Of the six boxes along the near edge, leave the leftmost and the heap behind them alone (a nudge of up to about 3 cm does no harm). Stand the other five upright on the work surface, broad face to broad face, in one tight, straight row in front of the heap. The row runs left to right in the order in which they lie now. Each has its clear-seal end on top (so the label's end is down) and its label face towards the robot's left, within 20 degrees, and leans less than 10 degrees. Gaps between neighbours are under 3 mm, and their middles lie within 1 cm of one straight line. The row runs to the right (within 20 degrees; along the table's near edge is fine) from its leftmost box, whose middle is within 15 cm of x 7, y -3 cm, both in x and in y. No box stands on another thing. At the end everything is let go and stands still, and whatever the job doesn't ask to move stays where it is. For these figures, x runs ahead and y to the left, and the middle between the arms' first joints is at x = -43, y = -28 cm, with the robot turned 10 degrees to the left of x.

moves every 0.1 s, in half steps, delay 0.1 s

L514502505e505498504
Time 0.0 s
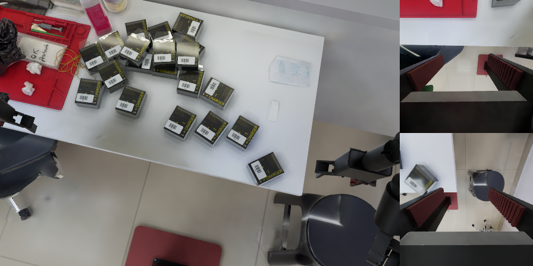C575 R596751286499600499597500477087e611719237 L372750323498600500598501480088e338720290

L553510515500506497500e518494516
R501504498 L600522529497514495500e536486529
L640530538495516493500e554476542
L666536542497516495500e567468551
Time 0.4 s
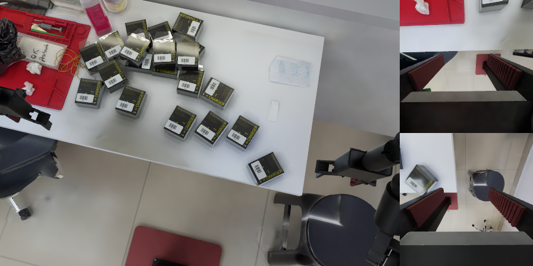C575 R596751286499600499597500477087e611719237 L386753327501600497597499475087e343718294

L677542544500514494500e576458553
L673546546503512497500e580452552
L659546552506508500500e584444547
L640542559510502501500e581442542
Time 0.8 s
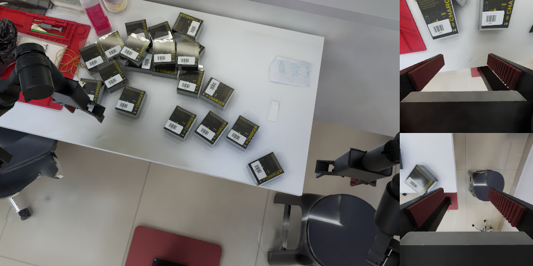C575 R596751286499600499597500477087e611719237 L422762337504600497594496466087e358709305

L615536566514500502500e573442532
L588526567514498502500e561448524
L562516557513498501500e546460517
L535508536508498499500e527476508
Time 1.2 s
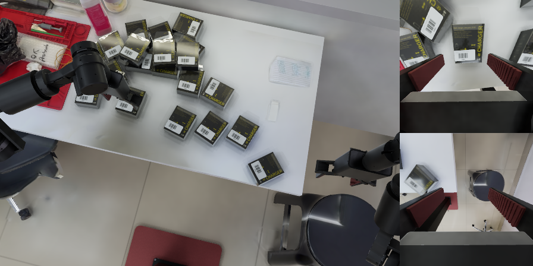C575 R596751286499600499597500477087e611719237 L443769350503600505594499466087e371699311

L515502513e511492502
L504500501
hold
hold
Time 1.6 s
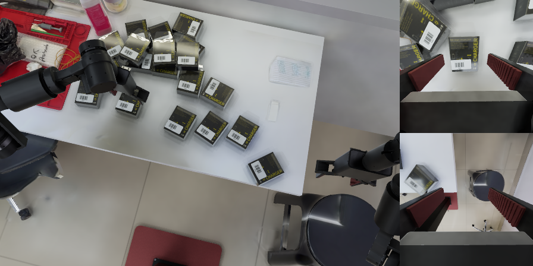C575 R596751286499600499597500477087e611719237 L446770353503600508594499467087e374696312

hold
L503502500
hold
R490502505500502503500 L498510493
R481502507500504506500 L494518489
R476502509499506507500 L489522488499498502500
R475502510501506508500e508494499 L489524488
R475504510501506508500e515492498 L494524492
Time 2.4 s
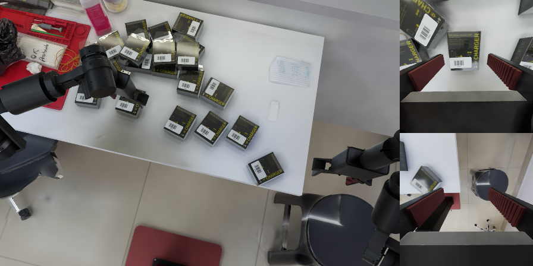C575 R592751288495600499596504473087e609719238 L445773351503600507595500468087e372698311

R479504508499502507500 L494526495
R479502508499504507500 L497526497
R476502509499506507500 L498526499
R475502510499506507500e506494502 L500526500
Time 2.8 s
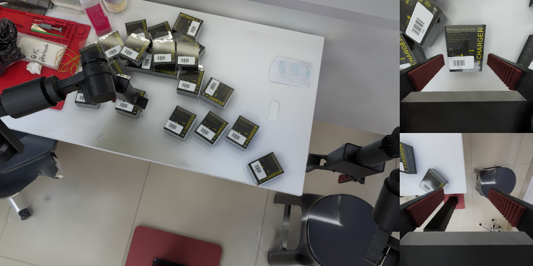C575 R588752290490599499595509470087e610719238 L444778350503600507595500468087e371700310

R475502510499506507500e511492499 L500528500
R479500508499502507500 L500522500500498500495
R478500507499504507500 L500514500500498500495
R478500510499506507500 L500506500500500500495
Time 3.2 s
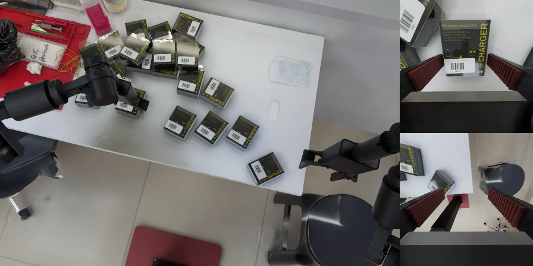C575 R583752292485599498593514466087e610718238 L445783350503600508595500469085e371702309

R475500510498506509500e504494501 L500502500500500500491
R478498510499504507500e510492501 L500492500500500500491
R483496507500502506500 L500484500500500500491
R485496505 L500484503501500498491
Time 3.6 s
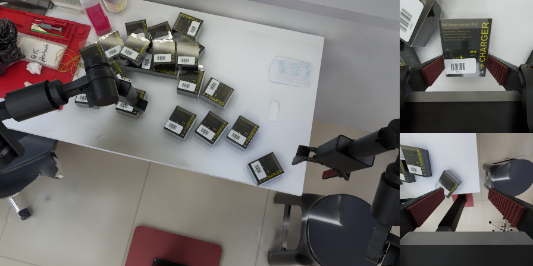C575 R578752293479598498591519462087e610718239 L444783350502600507595500469074e371702309

R483492507498504506500 L502480501501500498495
R479486508498506509500e506490508 L500474500502500501495
R476484509498506509500e508488507 L502470501500500500495
R479484508498504509500 L502472501500500500506
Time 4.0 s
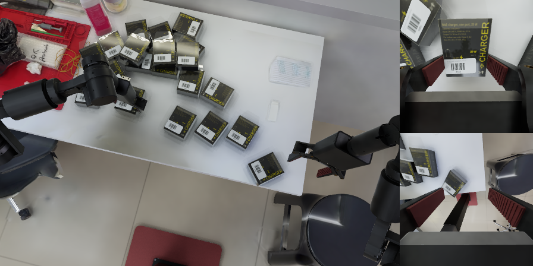C575 R574750295474597498588523458087e609717241 L445778350503600508595500469073e371701310

R479484508498506509500 L500472500494514492500
R479484508498506509500 L503472500488526484500
R486490507499504507500 L499484504492514491500
R496498502e510494498 L497494503
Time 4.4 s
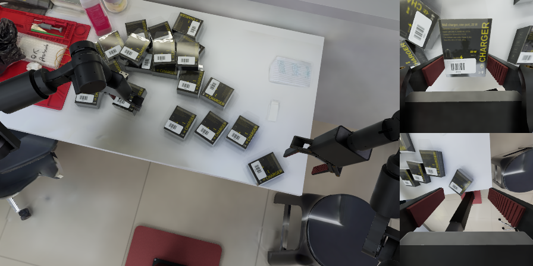C575 R570747297468595498585527454087e608716243 L445773350509600502591493459073e368699311

Re511494496
hold
hold
hold
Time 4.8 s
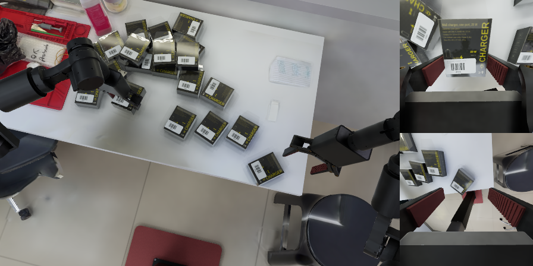C575 R570747297467594498584528454087e609715242 L444772350509600502591492459073e367699311

L503502497500502497500e496504499
L511506488497506495500e493508496
L521508476495514490500e491512495
L530508465493522483500e485518490
L538508456490528478500e479524487
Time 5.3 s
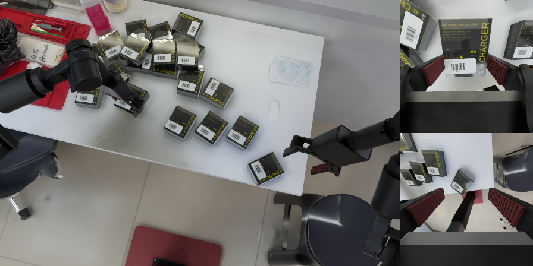C575 R570747297467594498584528454087e609715242 L448773347515599499586486451073e366700310

L542508449491530474500e478528483
L548502446492532469500e473532479
L549494444493534465500e470534476
L550484446497534460500e467534474
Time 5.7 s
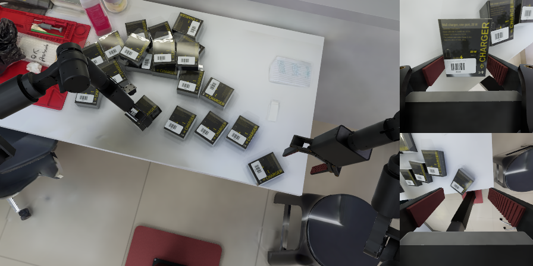C575 R570747297467594498584528454087e609715242 L457774336534593487566467432073e361706307

L548476452500532457500e464536471
L544468459503530457500e465534470
L540460466506526457500e467532468
L535454475510520455500e464532465
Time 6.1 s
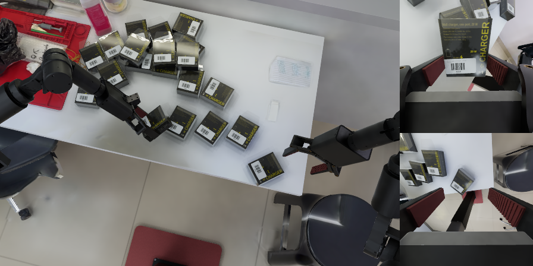C575 R570747297467594498584528454087e609715242 L468767327557579477533453418073e354713301

L527450484513516458500e462530464
L518448492513514461500e467526468
L513450501516510464500e470522468
L508454507515506468500e471520469
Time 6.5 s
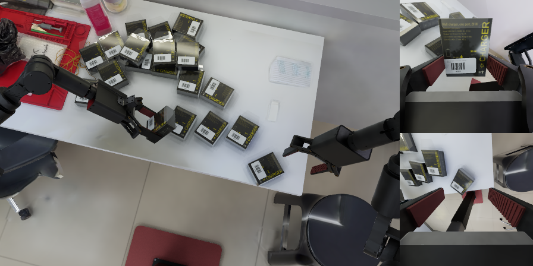C575 R570747297467594498584528454087e609715242 L474756324576561476506457410073e347719294

L502458507512504474500e477516475
L501464508511502478500e480512480
L499474507510500485500e485508484
L499486504504498493500e491506489
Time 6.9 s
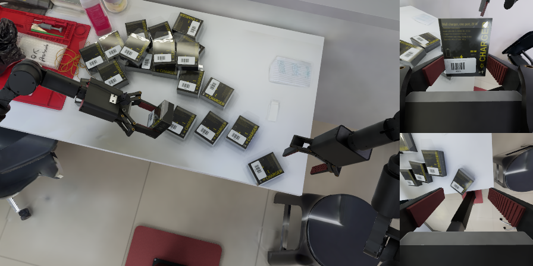C575 R570747297467594498584528454087e609715242 L475748326585548479496466406073e342722290

L499496502e497502497
hold
hold
hold
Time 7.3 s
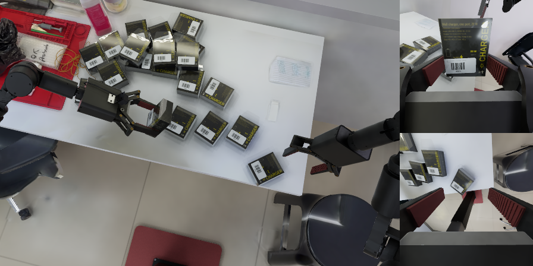C575 R570747297467594498584528454087e608715243 L475747326586546480496467406073e341723288

hold
R492500503e497498503
R474500512496506507500e492498506
R447498520491514516500e485500511
R421496529487520523500e477500514
R400492538482524530500e470500519
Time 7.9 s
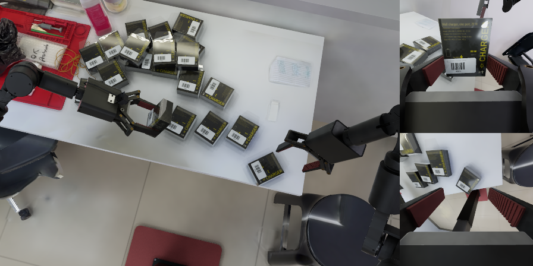C575 R562747300460592496578532446087e607715244 L475747326586546480496467406073e341723288

R384488542478528534500e466498521
R371482544471532536500e462498522
R364476543464536538500e456496525
R361472546459536538500e453494526
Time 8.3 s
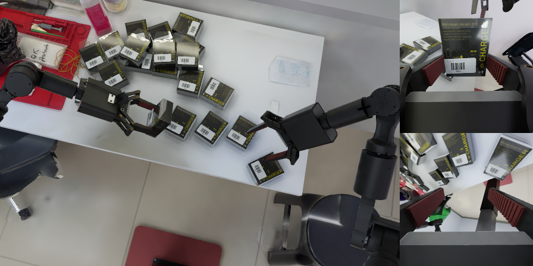C575 R537744309437577492553535423087e599715248 L475747326586546480496467406073e341723288

R363470547454536534500e453490526
R368468547451536532500e453490526
R378468545450534530500e455490521
R391474542448532526500e459488520
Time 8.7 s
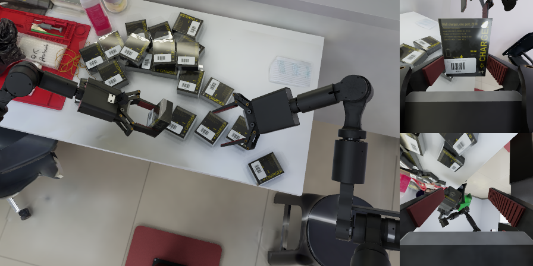C575 R509738319417555490520512403087e590713253 L475747326586546480496467406073e341723288

R405480539450528520500e460488518
R421484535457524516500e466490515
R437488530465520512500e472492510
R455494521474514509500e481494507
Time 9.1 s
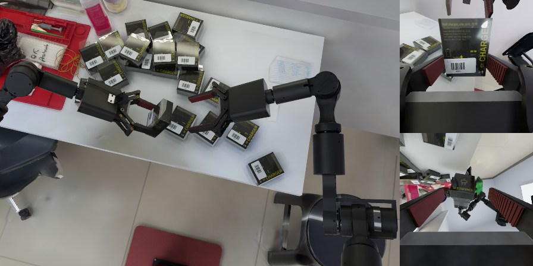C575 R491734327409539492500478402087e583711257 L475747326586546480496467406073e341723288

R474498512485508505500e488496505
R490498505495502503500e496498502
hold
hold
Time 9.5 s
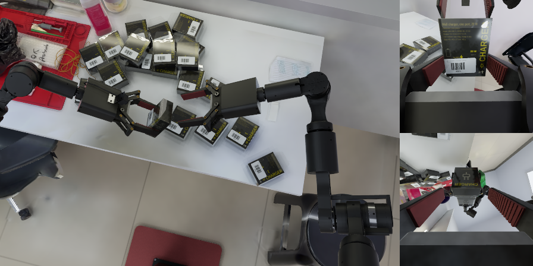C575 R486733330407535493496468405087e580710258 L475747326586546480496467406073e341723288

hold
hold
R490506499
R481512497
R477514496
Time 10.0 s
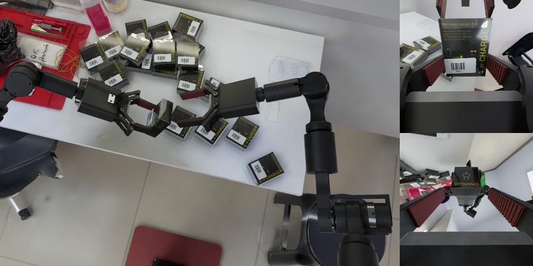C575 R485733330407535493496468405087e579710258 L475747326586546480496467406073e341723288

R477514496
R477512496
R476512497
R474510496
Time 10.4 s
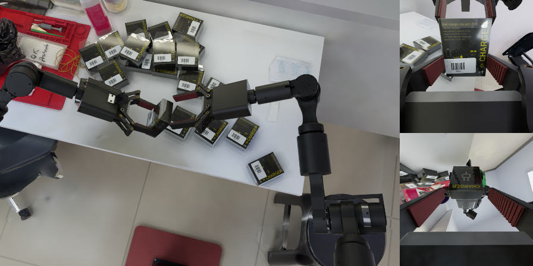C575 R480736329406535493496469405087e577711257 L475747326586546480496467406073e341723288

R474510496
R476508497
R477508499
R484506500
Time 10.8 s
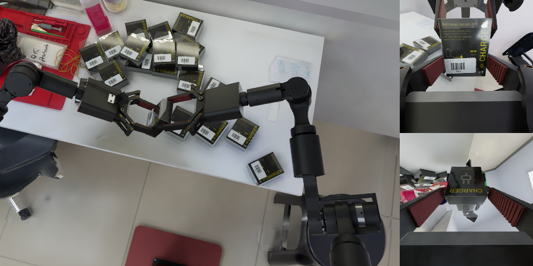C575 R475738329407535493496468405087e574712257 L475747326586546480496467406073e341723288

R489504498500500500495
R491502498500500500495
R496502499500500500491
R497500500500500500491
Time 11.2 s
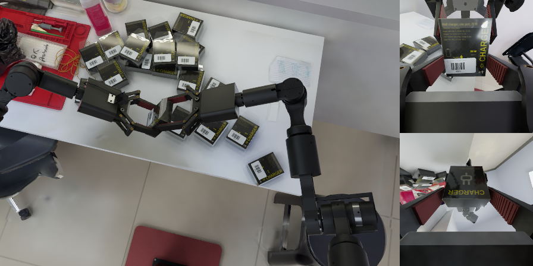C575 R473739328406535493496468405081e573712257 L475747326586546480496467406073e341723288

R499500502500500500491 L500500500500500500514
R500500500500500500491 L499498502500500500512
R500500500500500500491 L499498502500500500510
R500500500500500500495 L500500500500500500505
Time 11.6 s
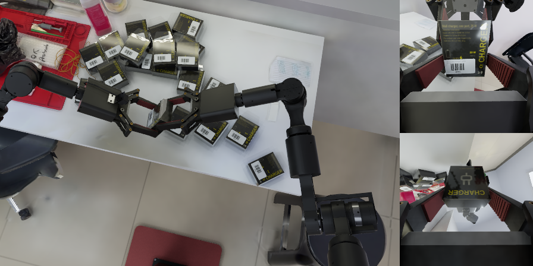C575 R473739328407535493496468405073e573712257 L475747326586546480495467406082e341722288

R510494501500500500495 L490494502
R519488503500500500495 L482488505
R521486503500500500506 L476484509
R523484504 L475484507
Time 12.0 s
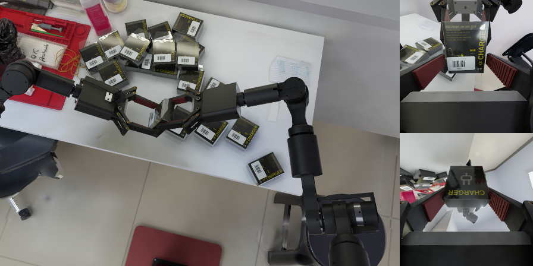C575 R475738329407535492496468405073e574711257 L473745327587546480496467406083e340722289

R524484506 L478486507
R524484506 L478486507
R513490503 L486490504
R504498501 L495498503
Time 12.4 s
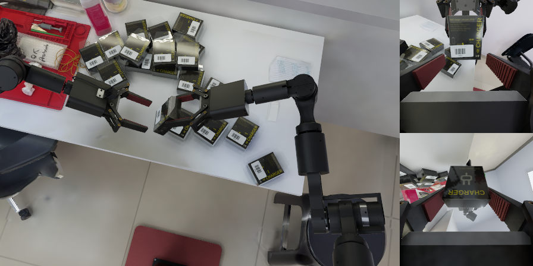C575 R479735329407535493496468405073e576710258 L468742328587546480496467406083e337721289

R502500501
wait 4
R492506501500500494500 L494500500495500503500
R482514500498500490500 L489500504488498505500
R479516500498500490500 L488500505486496507500
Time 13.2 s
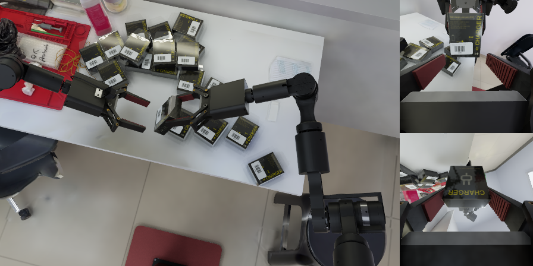C575 R479736330408537492495468406073e576710258 L467742328586546479496464407083e337720289

R477514501498500490500 L488500505486496507500
R477516501499500489500 L488500505486498507500
R477516501499500489500 L489500506486498507500
R479516500499500489500 L489500506486496507500
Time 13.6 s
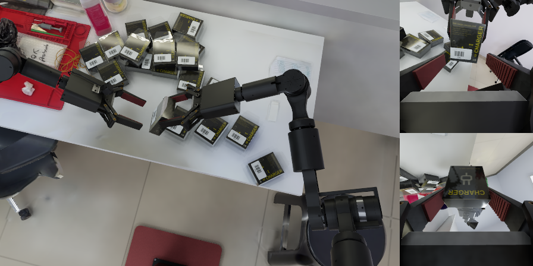C575 R474739330411544492492467406073e574708260 L464742329584548476500454411083e337718292

R477514501499500489500 L488500505486496507500
R477516501499500489500 L488500505486496507500
R477516501501500490500 L488500505485496505500
R480516501502500489500 L488500505486496507500
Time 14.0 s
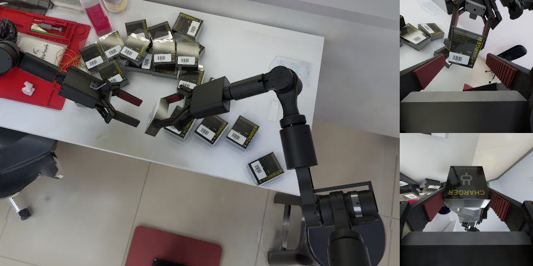C575 R470743330415552492489467406073e570705261 L462742330583549473505445417083e337716294

R479516500502500489500 L488500508486496507500
R477516501502500489500 L488500508486496507500
R477516501501500490500 L488502505486496507500
R477514501504500490500 L488500505486496507500
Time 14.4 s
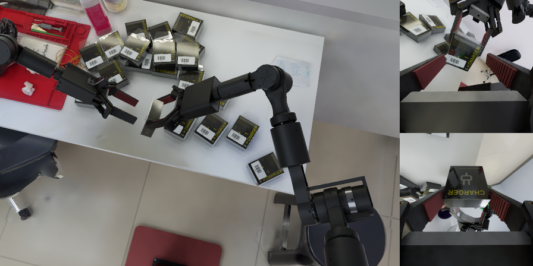C575 R466746331419558493486469406073e567703263 L459742331581550470511437423083e338714296

R480514501504502490500 L488500505486496507500
R480516501504500490500 L488500505486496507500
R477516501504500490500 L488500505485496505500
R477514501504500490500 L489500506486496507500
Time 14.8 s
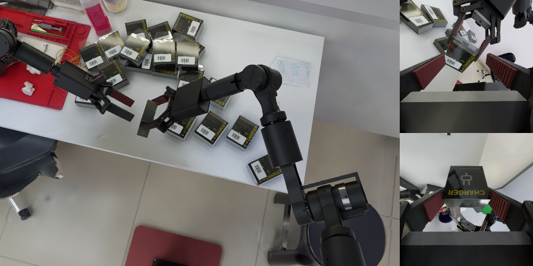C575 R461749331424564495483472405073e564701263 L456742332580550467516430431083e338712298

R479516500505500488500 L489500506486494507500
R477516501505502488500 L488498505488494505500
R477516501506500490500 L488500505488496505500
R479516500508500491500 L488500505486496507500
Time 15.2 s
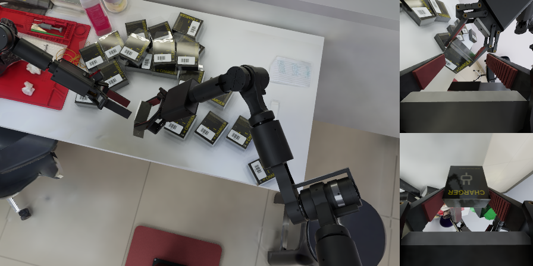C575 R457753332429571498479477405073e560699264 L454742333579550465522424439083e338710299

R479516500506500490500 L489500506486494507500
R480516501506500490500 L489500506486494507500
R477514501508500491500 L488500505486496507500
R477516501508500491500 L486500507488496505500
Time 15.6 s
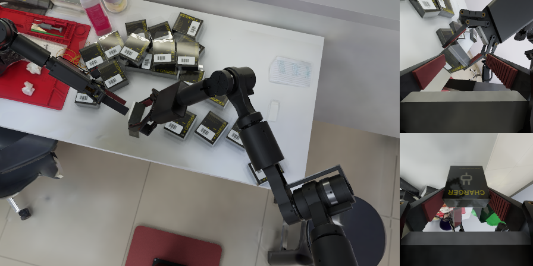C575 R453756332434575502478483404073e556698264 L451742334578550463528419449083e339709301

R479518503508500491500 L486498507486494504500
R479516503508500491500 L488500505485494505500
R479516500508500491500 L488500505486494507500
R477516501509500492500 L489500506488494505500
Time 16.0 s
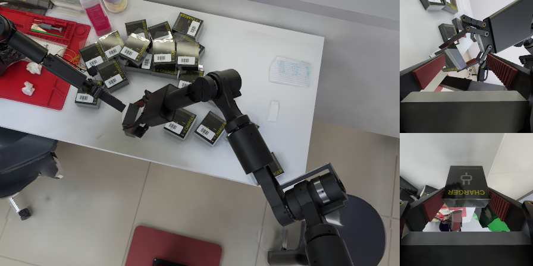C575 R448760332439579506476490403073e552697263 L449742335577549460533415459083e339707302

R479516503509500492500 L489500506488496505500
R480516501509500492500 L488500505486496507500
R479518500509500492500 L488498505488494505500
R480518501507500495500 L488498508488494505500
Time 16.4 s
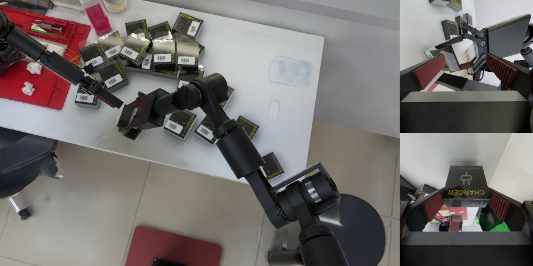C575 R444764333444582512475497403073e549697262 L446742336577549458538413468083e340706304

R479516503 L488500505486494507500
R487518502 L488498505488494505500
R497516500 L488500505488494505500
R500516500 L489500506486494504500
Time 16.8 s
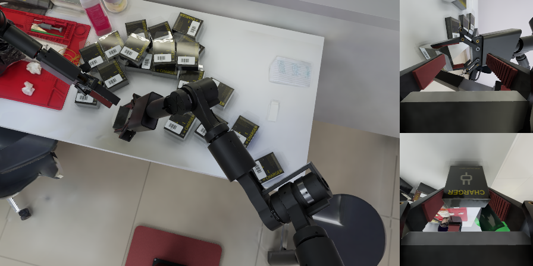C575 R441767333445582514475500403073e545697262 L443742337577547457543412479083e340704304

R500516500 L489498506486494504500
R500510500500500500514 L488498505488494505500
R500504500500500500513 L488498505488496505500
R500502500500500500511 L488498505488494505500
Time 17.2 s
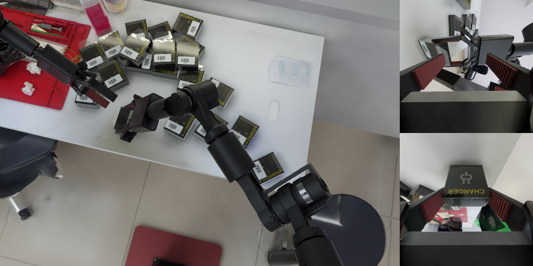C575 R441769333445582514475500403078e545697261 L441742338577546456546412489083e340703305

R500502500500500500505 L489496506488494505500
R503490500e509488508 L486496507488494505500
R504480498e512488511 L488496505486494504500
R507478501 L489496506486494504500
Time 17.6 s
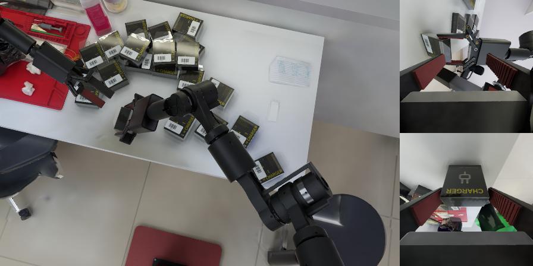C575 R441769333445582514475500403084e546697262 L438741339577544455550413500083e340702306

R504476501 L489496506488494505500
R504486501 L495498503493498502500
R503488500
R504484498
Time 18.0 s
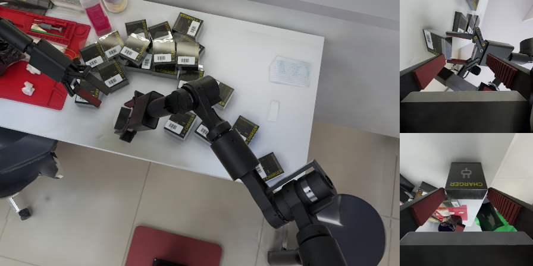C575 R442764333445582514475500403084e547696263 L436741340578543454551415508083e341701307

R503486500
R504484501 L492492503489494504500
R506480500 L482486508478488507500
R503476500506490490500 L478486510475488507500
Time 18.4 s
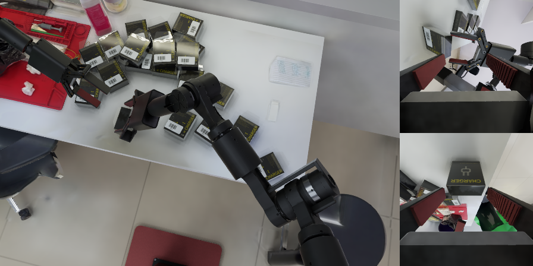C575 R442761333445582514475500403084e548694263 L436740340578541453553416515083e341700307

R502474501513478482500 L478484510475488507500
R499470502514474481500 L479484508475488507500
R499470502513476479500 L479484508475488507500
R499482502508488488500 L488490508486494504500
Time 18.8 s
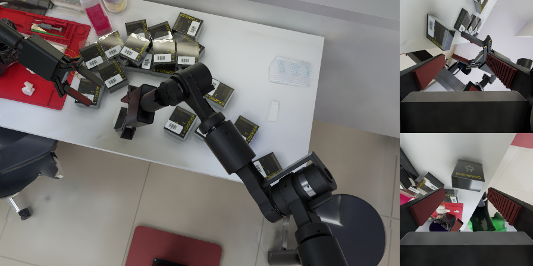C575 R443755333453587514491511401084e544687265 L431737342580537453555425535083e340698308

R497492500 L497496503
hold
hold
hold
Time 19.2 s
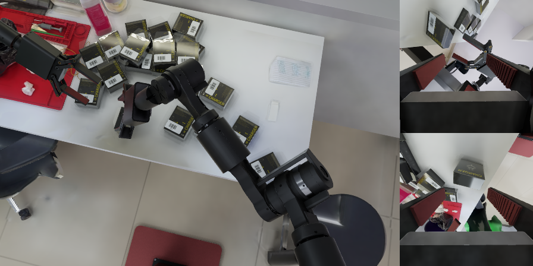C575 R442753333455588514495513401084e541683266 L430736343581536453555426539083e340698308

hold
R507506498503496497500e500500500
R522522490508482485500e498500499
R544540483518466470500e497500497
R564550479523456459500e500502497
R581554481525444450500e500502497
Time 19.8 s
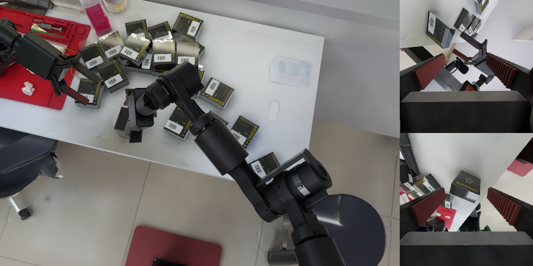C575 R450760331467593515515521403084e541683265 L430736343581536453555426539083e340698308

R594548487528438444500e500504497
R599538494526438440500e501504498
R598526501523440440500e498502496
R591514508519446445500e501502498
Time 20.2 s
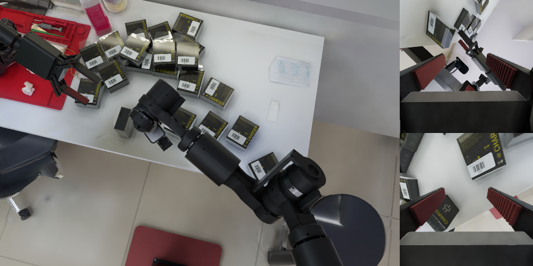C575 R470770328499597526566520427084e541684265 L430736343581536453555426539083e340698308

R576502511514456454500e501502498
R556496509510468464500e501502498
R532496506506480478500e500500500
R510498504502492491500e500500500
